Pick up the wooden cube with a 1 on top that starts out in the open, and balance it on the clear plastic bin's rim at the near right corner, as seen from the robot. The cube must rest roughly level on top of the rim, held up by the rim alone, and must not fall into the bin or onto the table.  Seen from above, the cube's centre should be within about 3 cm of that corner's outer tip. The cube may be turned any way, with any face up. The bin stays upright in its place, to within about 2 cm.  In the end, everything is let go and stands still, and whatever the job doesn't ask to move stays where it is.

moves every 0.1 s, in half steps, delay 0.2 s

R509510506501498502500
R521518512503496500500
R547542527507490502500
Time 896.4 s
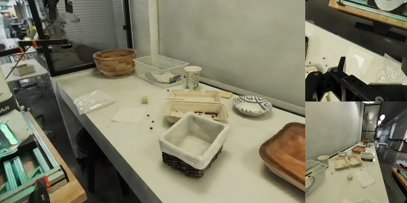C527 R421501418502593463414521547089e352426346

R571562540510486503500
R595584549512482503500
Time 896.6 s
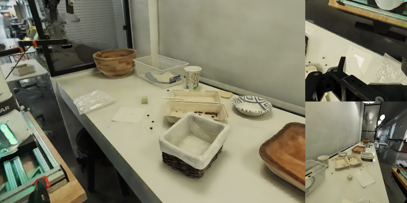C527 R422502419502593464414520547089e353426346

R609598554512480506500
R617606558512478506500
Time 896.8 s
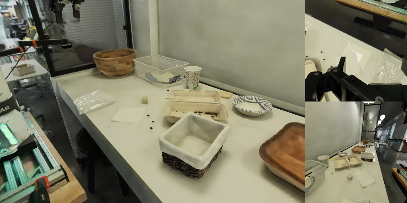C527 R426506422503595468412518545089e355424348

R618608560512476506500
R619610561514476505500
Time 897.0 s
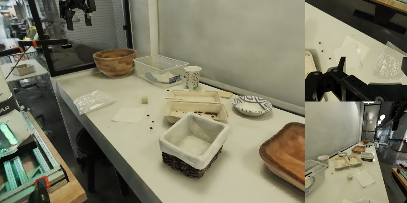C527 R434514426503596472410515541089e360422353

R618608563514476505500
R618608563514476505500
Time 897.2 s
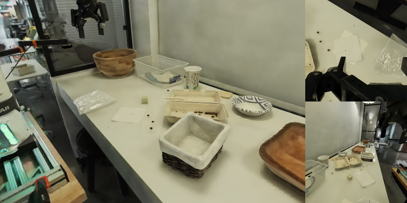C527 R442522431503597476408512537089e367420359

R620606563514476505500
R622608565512474503500
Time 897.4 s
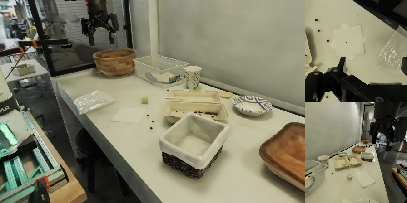C527 R449530435503598480406509532089e374418365

R621612567514474505500
R616620567514476505500
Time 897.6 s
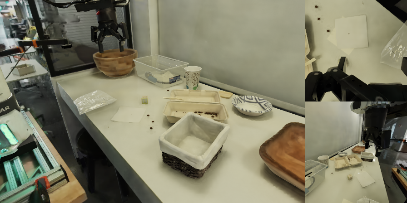C527 R454537438503599483404508529089e379418370

R611624567515476507500
R600624563515478507500
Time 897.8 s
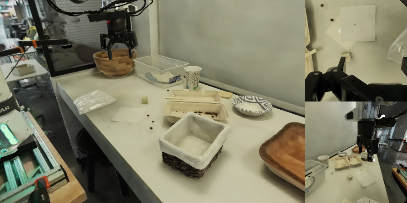C527 R464547443503599488402506521089e389420378

R593624559515480507500
R574610547514482505500
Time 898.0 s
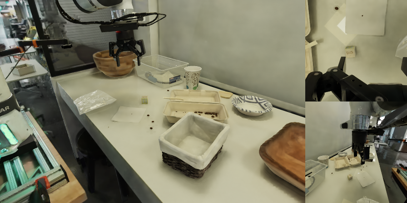C527 R470556446503600491401504516089e398422385

R560596541512484503500
R541568532510488503500
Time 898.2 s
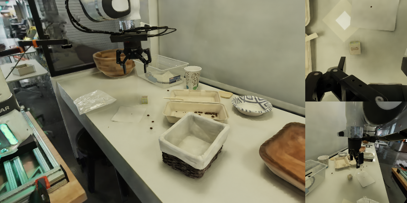C527 R475563449502600494401502512089e404425390

R527546527508492501500
R519520523506496501500
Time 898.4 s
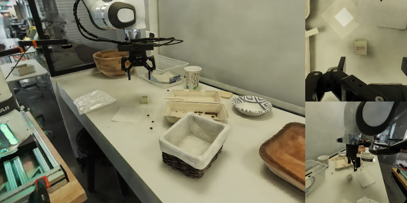C527 R479573451500600497400501507089e411430396

R514504519506496501500
R513496518
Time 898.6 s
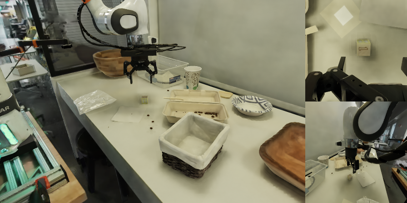C527 R480577452500600497400500506089e414432398

R512494516
R511496512
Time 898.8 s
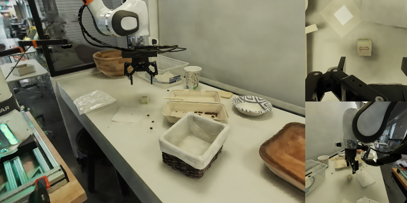C527 R481577452500600497400500505089e414433398

R509496513
R509498509
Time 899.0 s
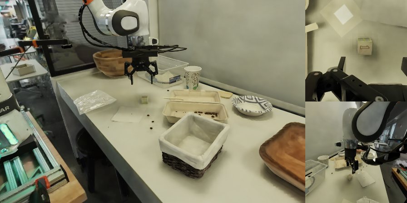C527 R481577452500600498400500505089e415433398

R506500508
R502502503
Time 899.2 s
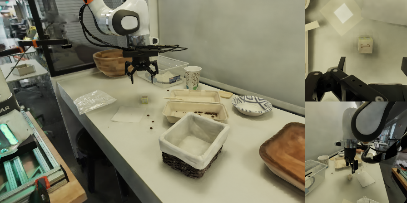C527 R482577453500600499400500504089e415433398

hold
hold
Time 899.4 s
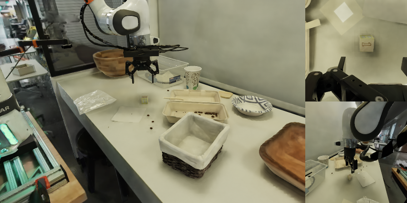C527 R482577454499600500400500504089e415433398

hold
hold
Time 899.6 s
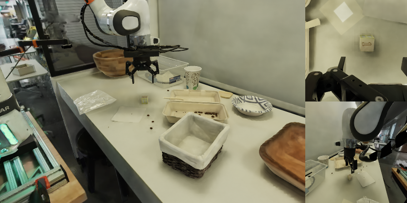C527 R482577454499600500400499504089e415433398

hold
R501526494
R502550489
R502564486
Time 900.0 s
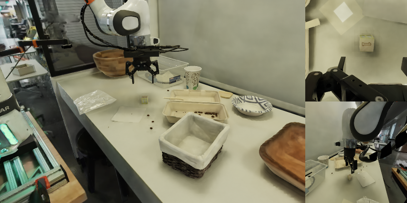C527 R482577454499600500400499504089e416433398

R501568484
R499560488
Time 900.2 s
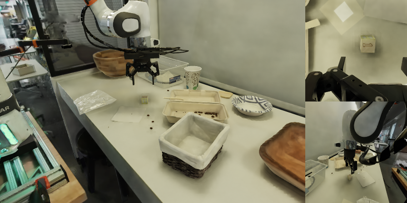C527 R482580453500600500400500504089e417434399

R500548493
R500536497
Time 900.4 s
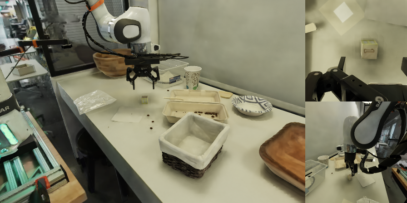C527 R482585452499600500400499504089e419437401

R502526499
R504522499
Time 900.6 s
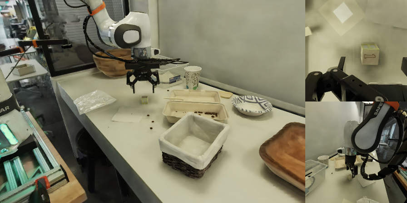C527 R482589452499600500400499504089e421439402

R504520499
R504520499
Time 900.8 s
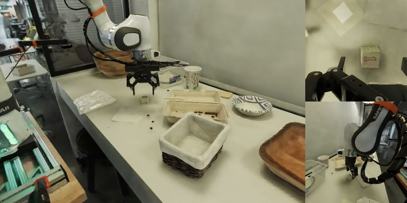C527 R482591452499600500400499504089e422440403

R503520500
R503516500
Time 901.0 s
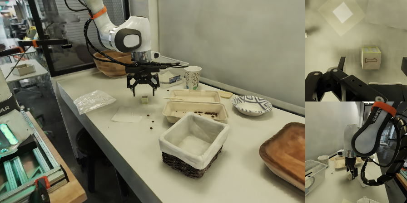C527 R482592451499600500400499504089e423440403

R503510500
R503506500
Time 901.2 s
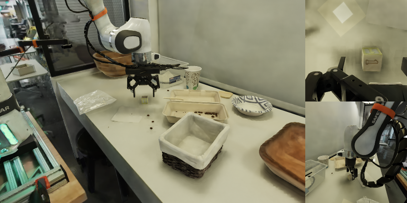C527 R482594451499600500400499504089e423441404

hold
hold
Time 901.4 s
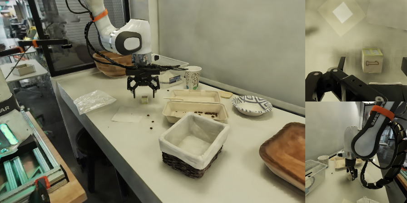C527 R482594451499600500400499504089e424442404

R502500499499498498460
R502500499499498498460
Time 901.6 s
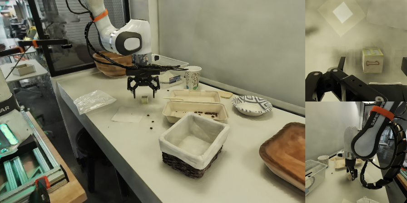C527 R482595452499600500400499504089e424442404

R502500499499498498460
R499500498499498498460
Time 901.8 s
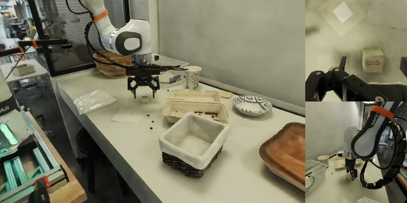C527 R483595452499600500400499504081e424442404

R499500498499498498460
R499500498499498498460
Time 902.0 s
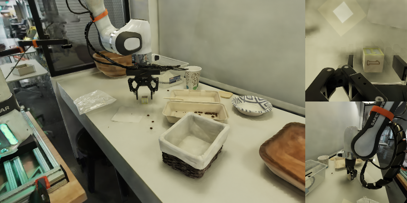C527 R483595452499600500400499504061e424442404

R499500498499498498460
R499500498500498500463
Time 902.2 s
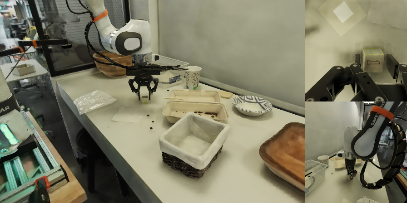C527 R483595452500600500400500504042e424442404

R498500497500500500470
R498500497500500500470
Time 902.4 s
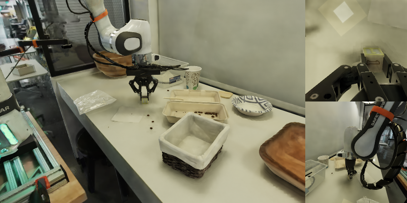C527 R483595452500600500400500503030e424442404

R498500497500500500470
hold
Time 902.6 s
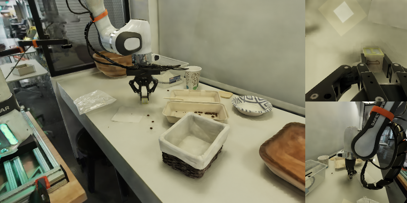C527 R483595452500600500400500503030e424442404

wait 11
R499484498500506500490
R500470500500510500490
R505428506500524500490
R507388512500538500490
R514348527498550501490
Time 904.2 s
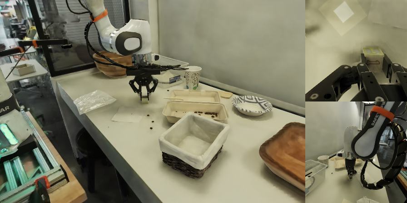C527 R483595452500600500400500504030e424442404

R518322541500558503490
R532320564501562504490
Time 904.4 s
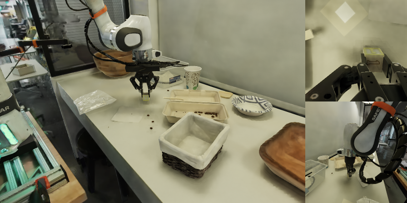C527 R484591452501600500401501510030e422440403

R541328579501564504490
R556354600502564506490
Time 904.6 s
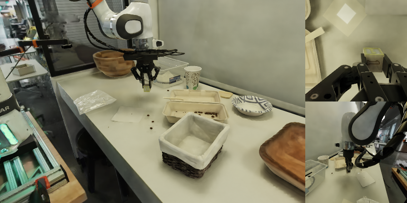C527 R487577455502600500403502526030e416435400

R567378615500564507490
R575416626500562507490
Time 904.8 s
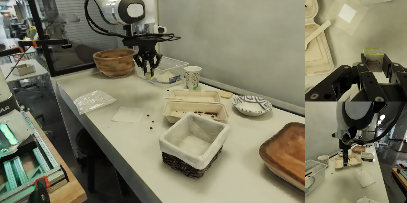C527 R489567459503600500407502537030e413432398

R582448633500558507490
R577482625500550507490
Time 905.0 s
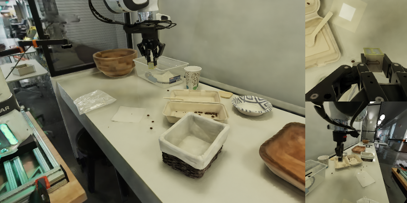C527 R495554467503600500415502553030e413432399

R570506612499542508490
R552514588499532508490
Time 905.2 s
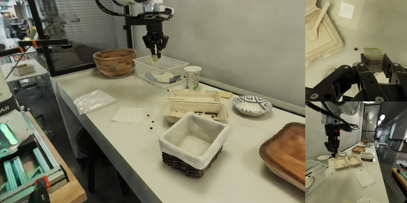C527 R500549475503600501423502564030e415435403

R538512569500524507490
R523504548500516507490
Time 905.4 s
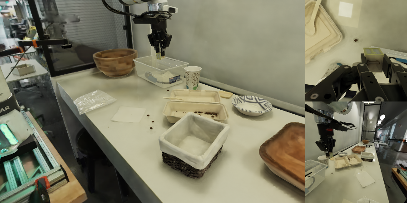C527 R505549481503600500430502571030e419440408

R511496532500512507490
R502490523500508507490
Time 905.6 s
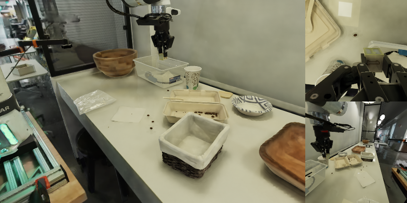C527 R508551485503600500433502574030e421444411

R497488520500506507490
R494488519500506507490
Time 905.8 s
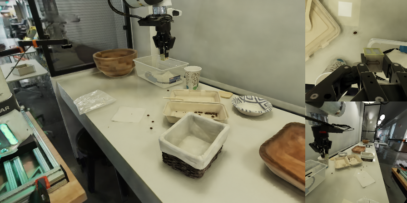C527 R509552486503600500434502575030e422446412

R493490518500506507490
R496492515501504504490
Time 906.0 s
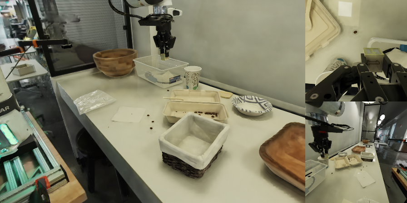C527 R510552487503600499434502575030e422446412

R498496511
R501498504
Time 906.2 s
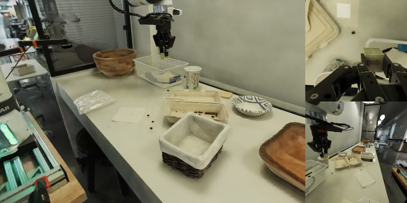C527 R509551488501600500436501576030e423447413

hold
hold
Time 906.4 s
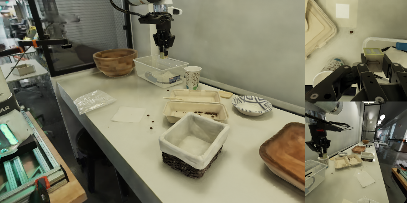C527 R509550489500600500436500577030e423448413

hold
hold
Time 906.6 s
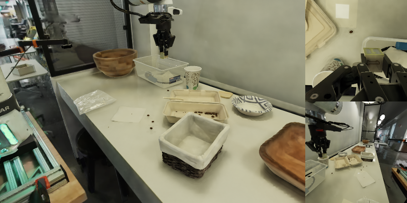C527 R509551489500600500436500577030e423448414

hold
hold
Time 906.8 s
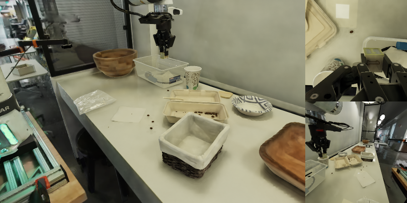C527 R509551489500600500436500577030e423448414

R492522499
R490540500
R487548499
R488554501
R491550501
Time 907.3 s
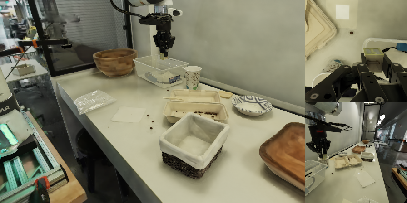C527 R509553489499600499436500577030e423449414

R492542503
R492534503
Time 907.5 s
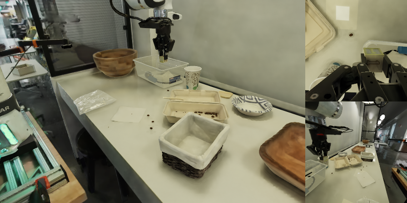C527 R508556489499600498436501577030e424450415

R492526503
R492522503
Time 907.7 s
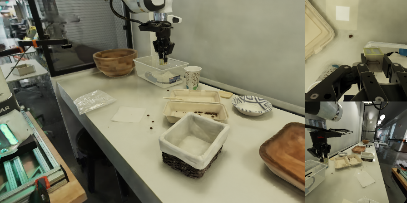C527 R508559489499600498436501577030e424451415

R494522502
R494520502
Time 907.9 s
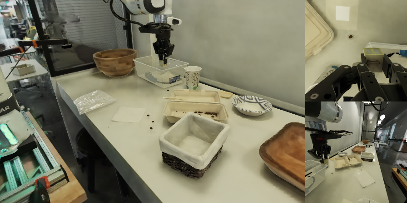C527 R508561489499600498436501577030e424451416

R494518502
R494518502
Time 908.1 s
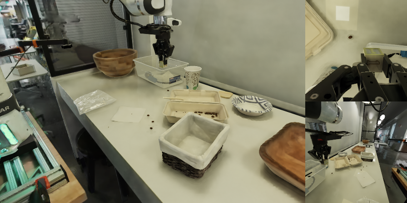C527 R508562489499600498436501577030e425452416

R495514504
R495512504
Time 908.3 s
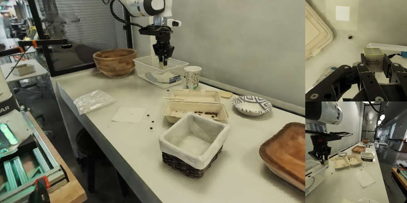C527 R508563489499600498436501577030e425452416

R495510504
R495508504
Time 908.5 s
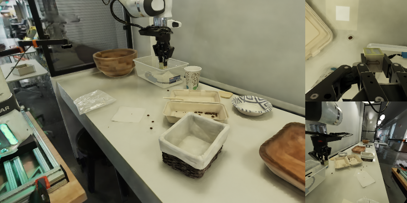C527 R508564489499600498436501577030e425452416

R495506504
R494504502
